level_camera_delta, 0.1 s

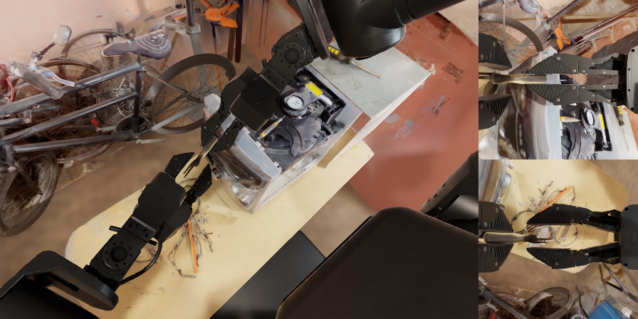R -60 445 244, -53 83 -19, -79 -39 48, 14. L -92 463 200, 25 52 82, 78 39 -49, 36. Camera 816, 0 91 42, 100 0 0

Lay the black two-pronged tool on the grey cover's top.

R509493506500500500486 L491483475500500500501
